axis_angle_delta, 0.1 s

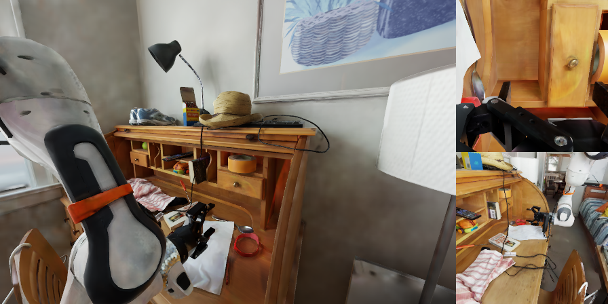R 634 -289 129, 99 11 0, 0 0 100, 88. Camera 318 -598 435, 77 61 -19, 62 -79 1

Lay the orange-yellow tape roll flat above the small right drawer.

position: 0.1 0.1 0.2; rotation: -0.22 0.88 -0.42 0.1
